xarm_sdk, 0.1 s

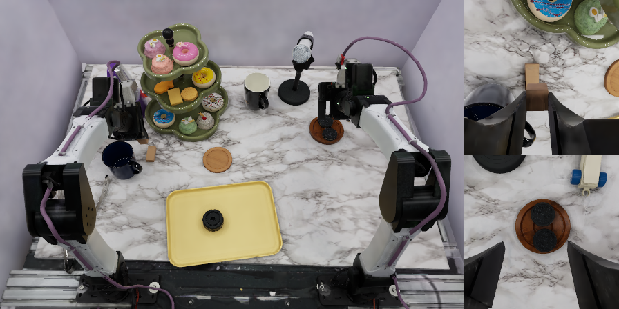R 477 -276 131, 71 4 -71, 5 -100 0, 75. L 402 281 108, 55 -19 -81, 0 -97 22, 24. Camera -165 16 955, 51 0 -86, 1 -100 0
right.set_servo_cartesian([477.0, -275.8, 131.3, 179.9, -45.1, 3.1])
right.set_gripper_position(742)
left.set_servo_cartesian([402.2, 281.3, 108.2, 164.5, -32.6, 8.6])
left.set_gripper_position(234)

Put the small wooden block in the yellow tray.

right.set_servo_cartesian([477.0, -275.6, 131.3, 179.9, -45.1, 3.1])
right.set_gripper_position(740)
left.set_servo_cartesian([369.7, 273.8, 125.7, 166.4, -37.0, 1.0])
left.set_gripper_position(0)
